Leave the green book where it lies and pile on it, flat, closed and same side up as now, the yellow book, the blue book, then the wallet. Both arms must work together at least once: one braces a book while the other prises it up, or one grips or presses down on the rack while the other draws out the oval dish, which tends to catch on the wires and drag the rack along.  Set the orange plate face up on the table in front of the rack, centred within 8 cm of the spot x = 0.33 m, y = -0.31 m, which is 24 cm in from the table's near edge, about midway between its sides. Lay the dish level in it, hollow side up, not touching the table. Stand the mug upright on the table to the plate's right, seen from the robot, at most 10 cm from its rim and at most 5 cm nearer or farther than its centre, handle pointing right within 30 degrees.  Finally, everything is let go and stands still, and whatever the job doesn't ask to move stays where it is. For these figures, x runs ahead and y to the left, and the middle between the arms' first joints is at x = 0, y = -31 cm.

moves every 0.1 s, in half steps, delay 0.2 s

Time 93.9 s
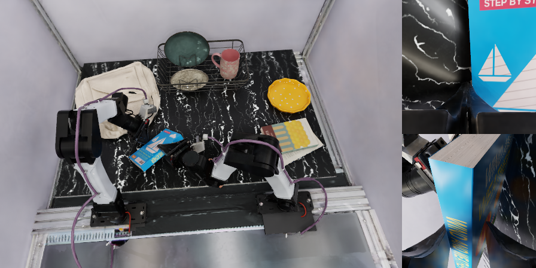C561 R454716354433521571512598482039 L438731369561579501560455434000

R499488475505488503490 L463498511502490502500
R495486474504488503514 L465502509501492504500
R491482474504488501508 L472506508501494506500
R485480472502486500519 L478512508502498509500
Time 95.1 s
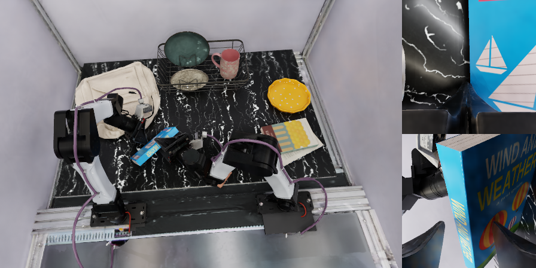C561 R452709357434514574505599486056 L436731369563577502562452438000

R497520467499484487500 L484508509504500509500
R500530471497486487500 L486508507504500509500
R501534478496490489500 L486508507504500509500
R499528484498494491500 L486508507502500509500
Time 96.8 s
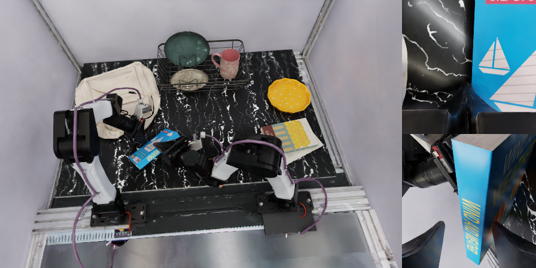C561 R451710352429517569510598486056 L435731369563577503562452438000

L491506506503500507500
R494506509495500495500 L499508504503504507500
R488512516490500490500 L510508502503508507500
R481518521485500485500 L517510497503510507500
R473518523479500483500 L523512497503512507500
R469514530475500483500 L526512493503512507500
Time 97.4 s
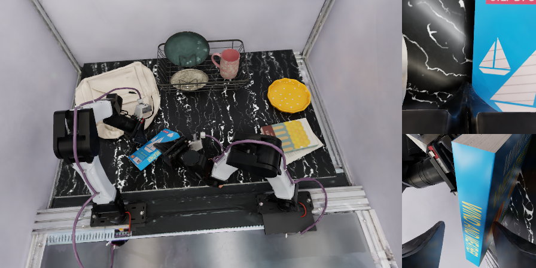C561 R451712352429520568514598485056 L435731369563577503562452438000

R470512537471502482500 L529512490503510505500
R475510533473502482488 L532512486502510500500
R479508530475502484488 L534512485500508498500
R487502522479504492478 L534512485499506496500
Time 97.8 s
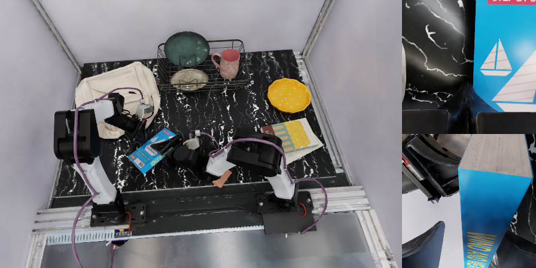C561 R448719354433538564528592474054 L436731369559580503563456436000

R490496516482504496485 L534512485497506493500
R491490512487504501460 L534508483497506493500
R489482512491504504468 L534504483497506493500
R492462511494504507476 L534486483498506491500
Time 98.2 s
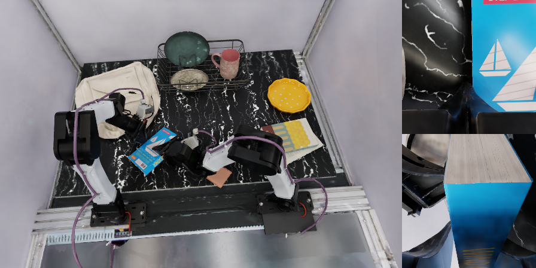C561 R448724355437549560535587467025 L436731369558581503563457435000

R495446505495504505476 L534466483496506491500
R502422500495504505476 L534448483496506491500
R508400493495504505490 L532430482496506491500
R505402495496502507490 L533430487496504489500
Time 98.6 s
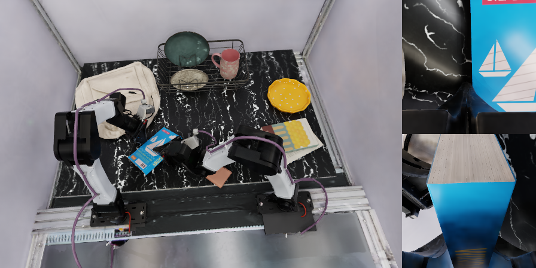C561 R448723354437550560536587466025 L436731369557582503563459435000

R496410501499502514490 L535434489499504485500
R488424508501504516490 L538448485497504483500
R484436509501504516490 L539456482495504483500
R484436509501504516490 L538458483497504483500
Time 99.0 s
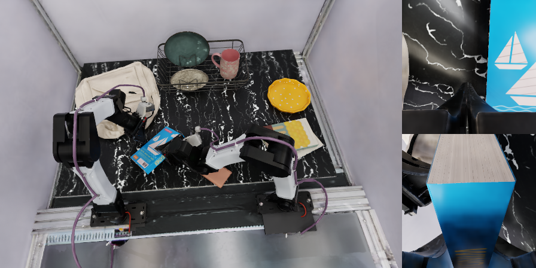C561 R451719353440554559539584464025 L435727369554584503564461434000

R481432510502504519490 L538458485497504483500
R481430510502504519490 L537460489499502484500
R480434508504502519490 L532468494499500484500
R482448506503502515490 L525480497497500485500
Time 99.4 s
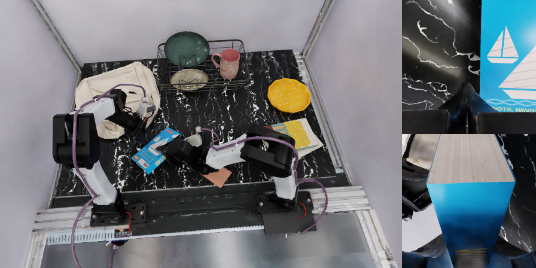C561 R452718353440554559539584462025 L436725368555584501563460434000

R491478504503500507490 L517490497497498487500
R497498504 L513496497496498491500
R497502504 L510502492495498493500
R496502501 L510502492495498493500
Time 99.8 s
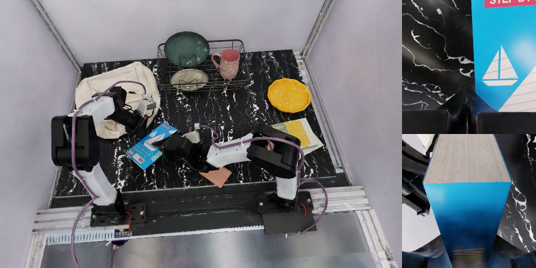C561 R450711354437549560533587463025 L438722368557582502561459432000

R496504499 L510502492495498493500
R496502501 L508502491495498493500
L506504489495498495500
R498502502 L506504489495500497500
L504504489495500497500
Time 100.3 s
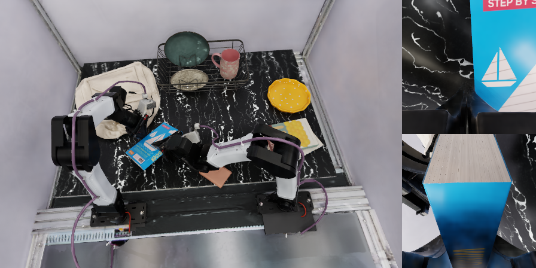C561 R450711354437549560533587463025 L439721369559581503561458432000

L504504489494500499500
L504504489494500499500
L504504489494500499500
L502502490494500499500
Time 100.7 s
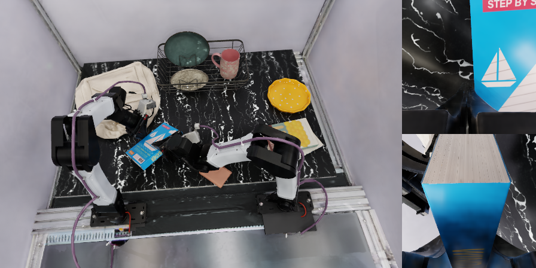C561 R450711354437550560533587463025 L439722369559580503561458432000

L502502490494500499500
L502502490494500499500
L502502490494500499500
R551492509502508502490 L466476489509482504514
R605482516502518502490 L429450487527466510511
R659476523502526500490 L396424488543450517522
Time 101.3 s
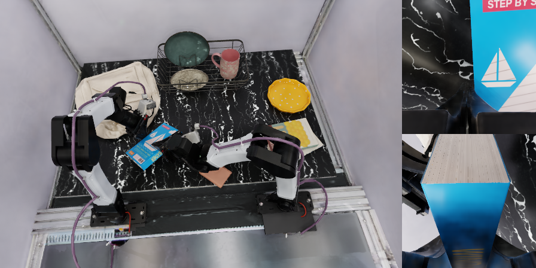C561 R450711354437550560534587463025 L439722369560580503561458433000

R696470541504536499490 L374402506558444526512
R704476543505540497490 L355404537569440539519
R700498530501536494490 L343418545568438545511
R698520519496532489490 L338428544563434550508
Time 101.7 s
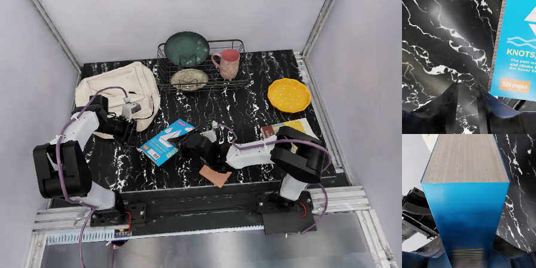C561 R472703358442544568524590463025 L429709360557577529576464445026

R701538514493532484490 L331426544560432555500
R704550510490530480490 L361442548549448551500
R702564503486528477490 L390460548535464546500
R697576496483524474490 L412478547522476539500
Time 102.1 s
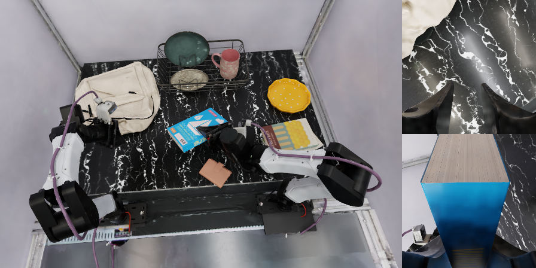C561 R496696363451537579512593464025 L417701359542572555589479460033

R692588491479520471490 L420486542517480536500
R683598483476514470490 L422484543517482536500
R672606479471510471490 L422482543518482539500
R659614474468504477490 L426482540517484536500
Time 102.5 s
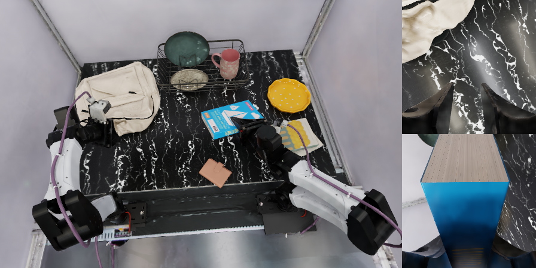C561 R527692370469531590503595469025 L414699360536571560592483465033

R641616470465500482490 L437482536516486532500
R627616471465494491490 L449484530513490527500
R612606472470490498490 L460484524512492523500
R591594476477484503490 L472486517509494516500
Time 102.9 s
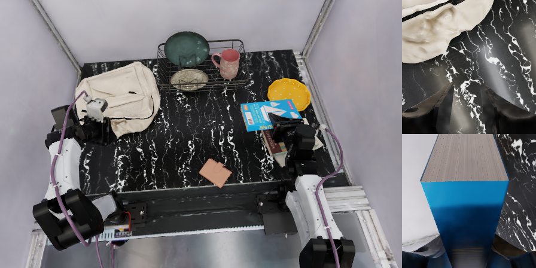C561 R562695374495533594505594467025 L409699362528571564594491468033

R575570485489484506490 L481488510504496509500
R527538489499478504490 L491492504503498505500
R493512494506474501490 L498494502
R470496496510474500490 L503502496
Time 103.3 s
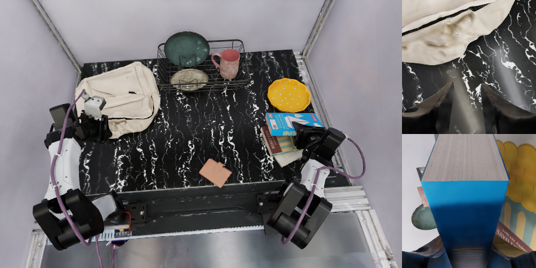C561 R586710372504548588499588452025 L405698365521570568596500471033

R467502493505478505490 L505502495
R468522489500484510490 L505502495
R468538485496486511490 L505502495
R469550483493488513490 L505502495
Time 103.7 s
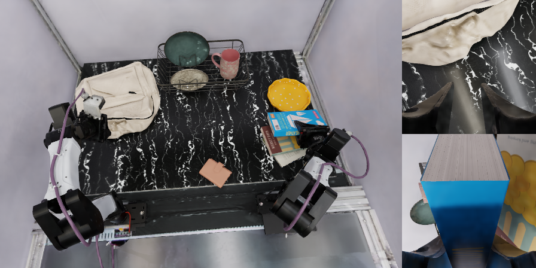C561 R587708373501542591507590458025 L404697365520570569596501471033

R466560478491488514490 L505502497
R463564474490488516490 L505502495
R461564471488488516490 L505504495
R461552471487488516490 L505504497
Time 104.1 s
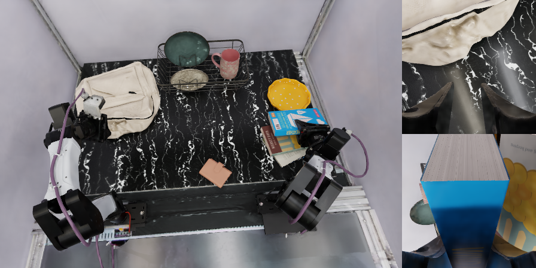C561 R588710375501540591509591460025 L404697365520570569596502471033

R461542471485488515490 L505504497
R462536467481490514516 L505506497
R462532466476490515516 L505506497
R464530458472492517523 L505506497
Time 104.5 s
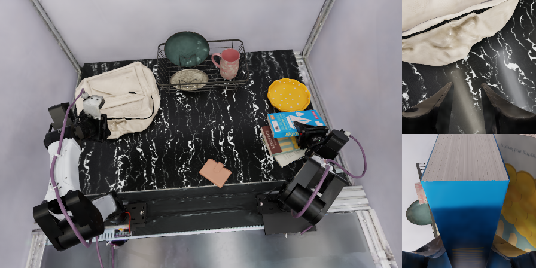C561 R588712375500541591509591459025 L404697365519570569596502471033

R466530450468492518510 L505506497
R466540438461494520512 L505506497
R466552428458494524507 L505506497
R462564420456494525506 L502506498
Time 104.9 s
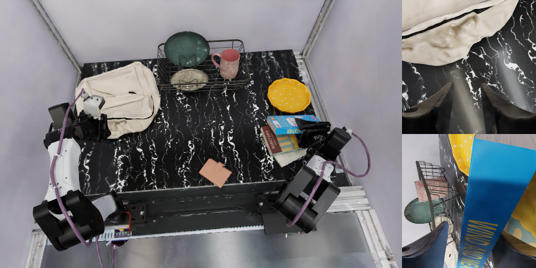C561 R588708374501543590513590458048 L404697365520570569596502471033

R458574418458494526500 L502504498
R451572414462492527500
R449568414466490528500
R447552411471488529500
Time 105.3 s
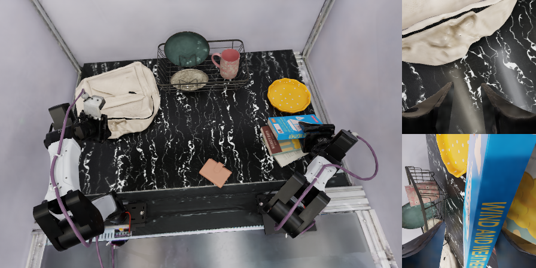C561 R591709368505551586513585449055 L405697365520570569596501471033

R443538412475486530500
R435512419481484531500
R428492426485484534500
R419506440484482538500
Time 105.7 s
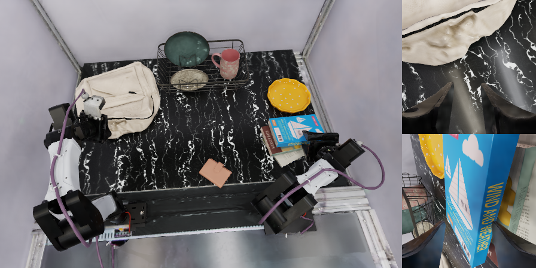C561 R595710358510556582514581443055 L405697365520570568596501471033

R412524453485484542500
R407542466484484546500
R414542472486488546500
R419540475487488544500
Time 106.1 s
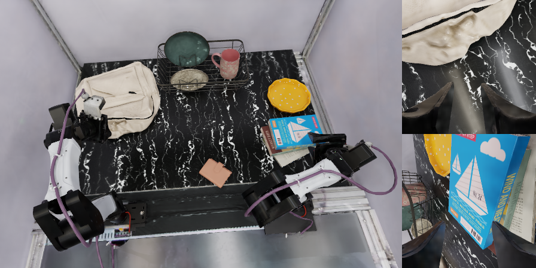C561 R595705354510557582518580442055 L405697365520570568596501471033

R426538474489490543500
R430536475489492541500
R437534477488494536500
R445532478489498532500
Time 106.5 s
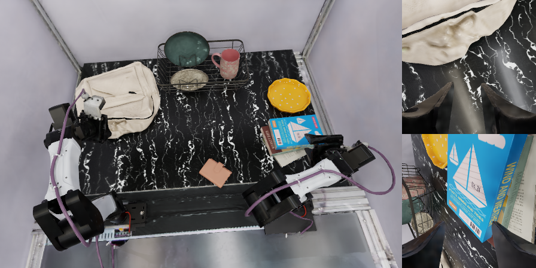C561 R592706353505558582517580443055 L405697365520570568596501471033

R457524483488500526500
R468518485490500520500
R480510490493502515500
R487506493494502511500
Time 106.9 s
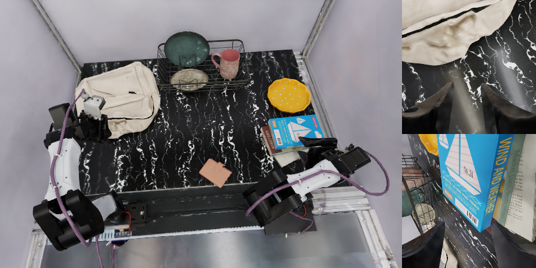C561 R586710351497560580510580441055 L405697365520570568596501471033

R491504496497502505500
R496502497
hold
hold
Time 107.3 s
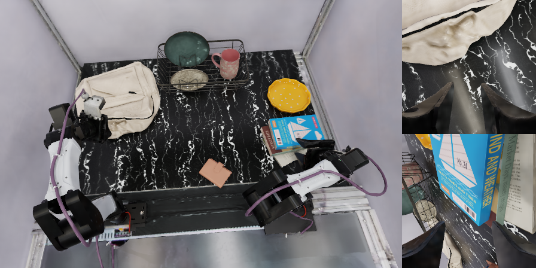C561 R585710351494561579507579439055 L405697365520570568596501471033

hold
hold
hold
R477502491491480492505
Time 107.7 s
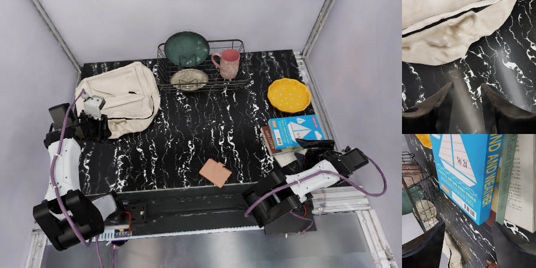C561 R584710350494561579507579439055 L405697365520570568596501471033

R453506482485458483505
R432506473479438473507
R425502470479426465500
R427498466484424460507
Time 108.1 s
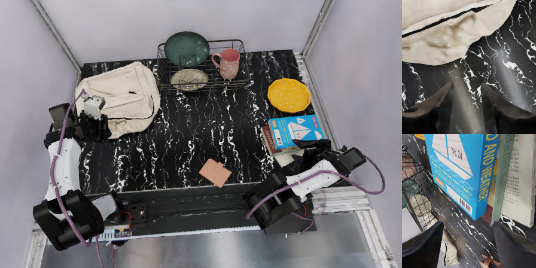C561 R578712349485565574516576437060 L405697365520570568596501471033

R430500463486426458505
R433500461489428455507
R434500464493428454505
R438498466498430453507
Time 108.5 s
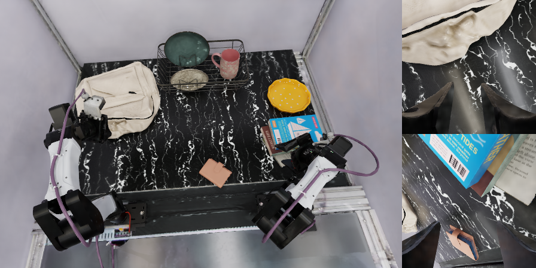C561 R565713344469574559551566445068 L405697365520570568596501471033

R441498471501432455505
R444496476505438456507
R444492482511442457505
R447488489519446459507
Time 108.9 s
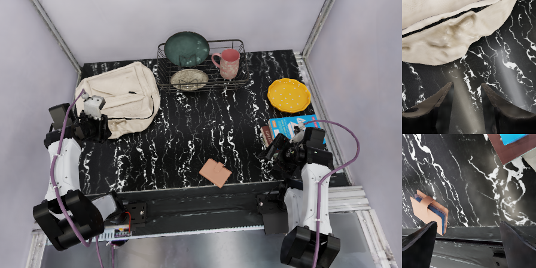C561 R553715338462581545579553471075 L405697365520570568596501471033

R447484501526450463505
R442480512536452467507
R435480517539452471505
R428480520542452476505
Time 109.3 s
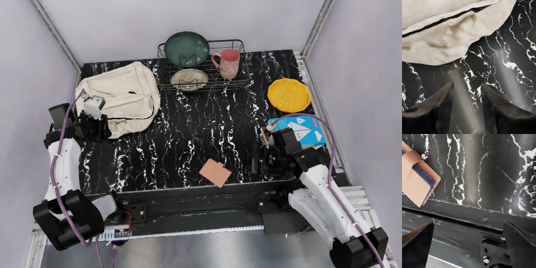C561 R542717329462587530592538508082 L405697365520570568596501471033

R422476522545450481500
R413472523550448488500
R406470521550446494500
R402470518551444500500
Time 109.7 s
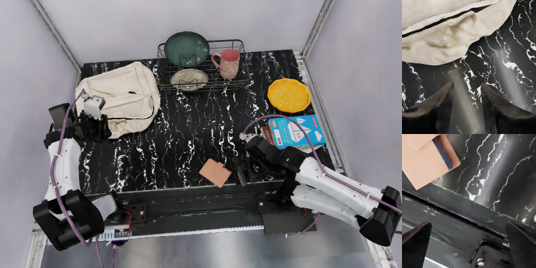C561 R533719324466590527587521544087 L405697365520570568596501471033

R401470516551440502500
R416480521543454507500
R432490524536470512500
R449488530528486514500
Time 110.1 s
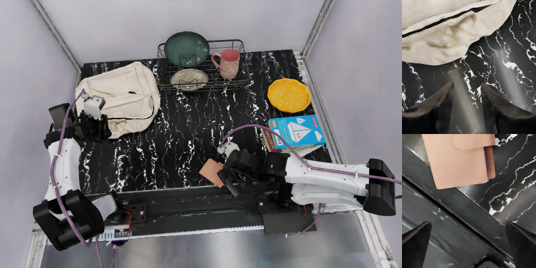C561 R523720321463589528570506571087 L405697365520570568596501471033

R464486527522494513500
R477488522517496508500
R484488519515498505500
R486488518513498505500
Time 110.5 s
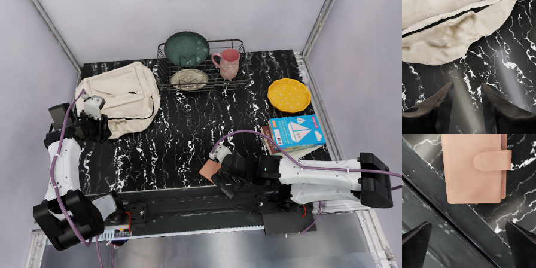C561 R518721323458585532563503577087 L405697365520570568596501471033

R488490516511498504500
R489492514509498504500
R492494511508498502500
R497496505
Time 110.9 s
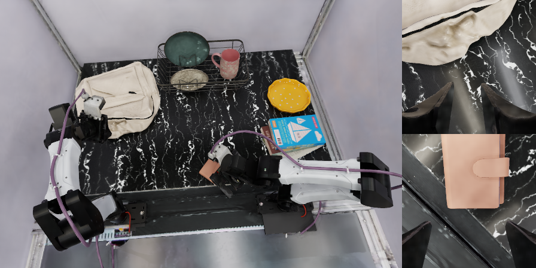C561 R517720324457583534563501578087 L405697365520570568596501471033

hold
hold
hold
hold
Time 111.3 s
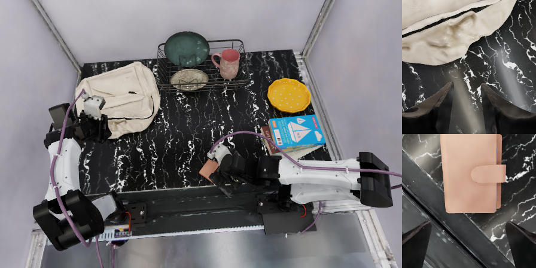C561 R516719325456582536562499578087 L405697365520570568596501471033

R497510504
R492520507498498500500
R489530512
R487534512498496502500
R481532514
R475530513497496505500
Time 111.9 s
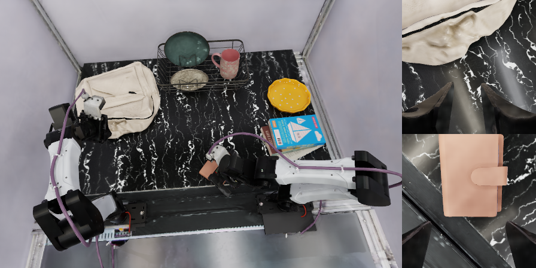C561 R516722326457583536561497579088 L405697365520570568596501471033

R470528514497498505500
R470528514497498505500
R478518510498498508500
R481508504498498508500
